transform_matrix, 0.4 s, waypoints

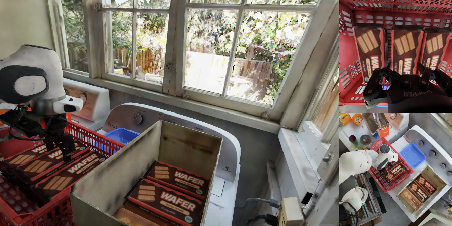R 351 170 92, 0 0 -100, -25 97 0, 88. Camera 240 -392 482, 70 60 -38, 68 -73 11
matrix: -0.968 -0.253 0.003 0.351 -0.253 0.967 -0.004 0.170 -0.002 -0.005 -1.000 0.092; gripper: 0.088

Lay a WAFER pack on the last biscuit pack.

matrix: -0.970 -0.243 -0.002 0.353 -0.243 0.970 -0.002 0.171 0.003 -0.002 -1.000 0.083
